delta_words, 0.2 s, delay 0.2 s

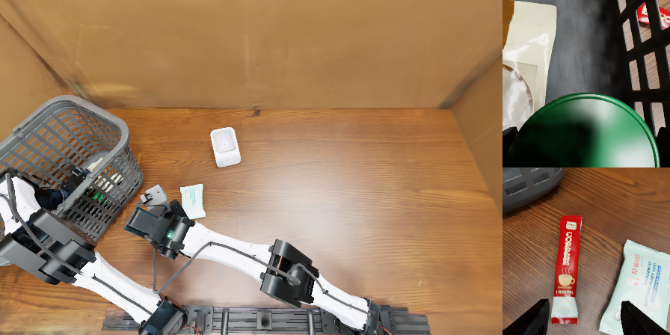R -259 747 254, -33 72 61, 87 -2 50, 48. L -490 767 294, 40 86 33, 78 -13 -61, 87. Camera 858, -1 88 47, 100 1 0

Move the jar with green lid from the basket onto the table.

R up 6 tipleft 1 open 1 L up 3 tipaway 0 open 1
